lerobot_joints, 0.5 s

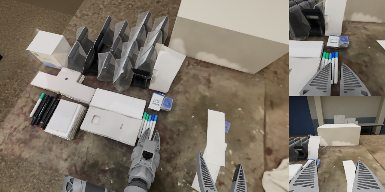R joints -145 -6 38 -160 47 -20 -15, 329 -458 224, 87 -32 -37, -36 -93 -5, 119. L joints 67 -18 53 -95 -28 53 52, 450 -274 54, 68 -29 -67, -37 -93 4, 27. Camera 386 -205 710, 34 -7 -94, -8 -100 5
{"right_j1.pos": -144.9, "right_j2.pos": -6.1, "right_j3.pos": 38.4, "right_j4.pos": -160.2, "right_j5.pos": 46.6, "right_j6.pos": -19.9, "right_j7.pos": -15.3, "right_grip.pos": 99, "left_j1.pos": 67.1, "left_j2.pos": -18.0, "left_j3.pos": 52.8, "left_j4.pos": -95.2, "left_j5.pos": -27.5, "left_j6.pos": 52.8, "left_j7.pos": 52.4, "left_grip.pos": 23}

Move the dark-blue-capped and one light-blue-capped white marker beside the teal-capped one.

{"right_j1.pos": -144.9, "right_j2.pos": -6.1, "right_j3.pos": 38.4, "right_j4.pos": -160.2, "right_j5.pos": 46.6, "right_j6.pos": -19.9, "right_j7.pos": -15.3, "right_grip.pos": 99, "left_j1.pos": 68.2, "left_j2.pos": -18.8, "left_j3.pos": 52.4, "left_j4.pos": -95.0, "left_j5.pos": -25.1, "left_j6.pos": 52.7, "left_j7.pos": 50.9, "left_grip.pos": 24}
